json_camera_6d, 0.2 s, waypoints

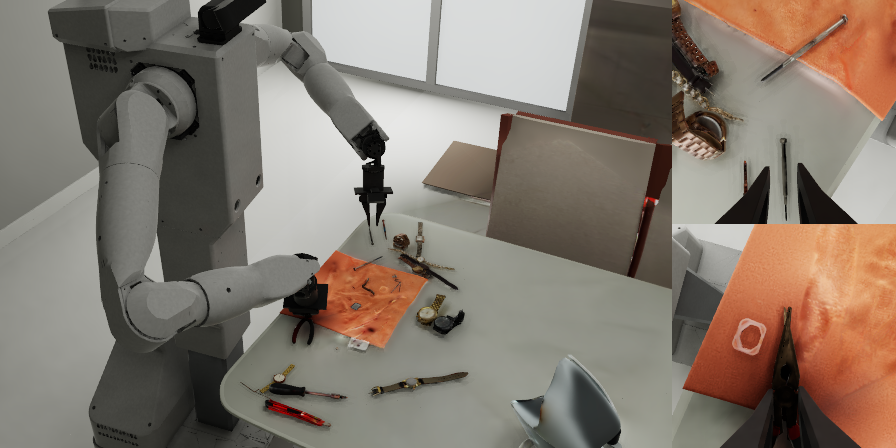R -68 214 1949, 4 51 86, 100 4 -6, 17. L 101 -6 2174, 1 97 26, -100 2 -4, 19. Camera 1292, 0 -83 -56
{"right": {"position": [-0.068, 0.214, 1.949], "rotation": [0.064, -0.858, 0.509, 0.997, 0.036, -0.064], "gripper": 0.017}, "left": {"position": [0.101, -0.006, 2.174], "rotation": [0.039, 0.258, -0.965, -0.999, 0.015, -0.036], "gripper": 0.019}}

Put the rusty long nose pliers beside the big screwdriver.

{"right": {"position": [-0.068, 0.214, 1.949], "rotation": [0.064, -0.858, 0.509, 0.997, 0.036, -0.064], "gripper": 0.012}, "left": {"position": [0.104, -0.009, 2.174], "rotation": [0.038, 0.257, -0.966, -0.999, 0.018, -0.035], "gripper": 0.020}}
